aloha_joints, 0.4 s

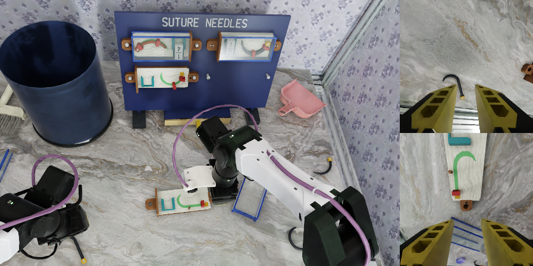R joints 29 105 78 -62 -1 -68, 291 -140 71, 1 1 -100, 99 11 1, 44. L joints -26 69 41 -50 2 -46, 198 210 64, 18 -11 -98, 35 -92 17, 28. Camera -1 2 841, 51 -11 -85, -4 -99 11
[-0.450, 1.198, 0.711, -0.868, 0.028, -0.801, 0.30, 0.513, 1.824, 1.353, -1.088, -0.009, -1.184, 0.47]

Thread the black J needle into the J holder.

[-0.591, 1.270, 0.788, -1.083, 0.009, -1.122, 0.29, 0.513, 1.823, 1.353, -1.096, -0.009, -1.184, 0.47]
